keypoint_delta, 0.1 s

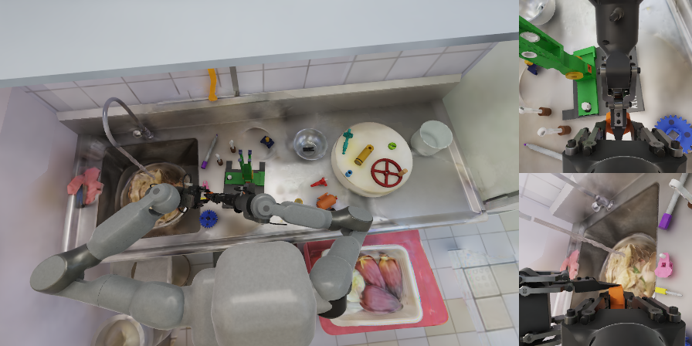R -242 1101 294, -81 51 28, 57 79 21, 18. L -231 1089 289, 35 90 28, -13 34 -93, 34. Camera 1285, -1 94 34, 100 2 0

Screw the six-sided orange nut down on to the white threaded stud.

R500500500493491497507510502 L500500500504489531496511469
